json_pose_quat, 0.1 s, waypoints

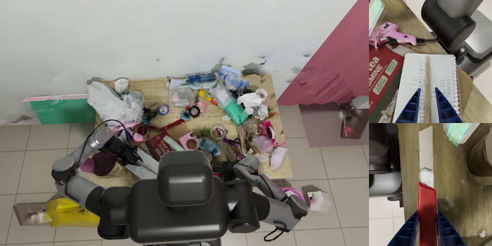R 170 -242 18, 2 30 -95, 100 -7 0, 26. L 244 220 99, -37 -59 -72, -84 54 0, 21. Camera -19 -33 1363, 36 -1 -93, -5 -100 -1
{"right": {"position": [0.170, -0.242, 0.018], "rotation": [0.103, -0.724, -0.673, -0.113], "gripper": 0.026}, "left": {"position": [0.244, 0.220, 0.099], "rotation": [0.328, 0.446, -0.813, 0.182], "gripper": 0.021}}

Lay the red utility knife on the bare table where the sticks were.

{"right": {"position": [0.170, -0.241, 0.018], "rotation": [0.103, -0.723, -0.674, -0.112], "gripper": 0.046}, "left": {"rotation": [0.330, 0.449, -0.810, 0.182], "gripper": 0.020}}
